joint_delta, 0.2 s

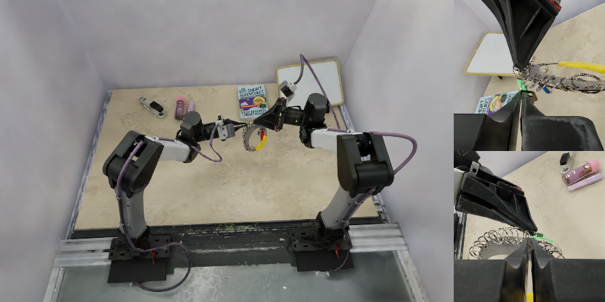R joints 4 100 51 47 -70 19, 381 -113 207, 28 96 -2, 89 -27 -36, 2. L joints -32 113 57 60 47 31, 379 -64 184, 18 -98 3, -82 -17 -55, 2. Camera -149 13 879, 52 -2 -86, -4 -100 -1

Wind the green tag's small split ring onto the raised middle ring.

R500500500500500500498 L506477543380530565498
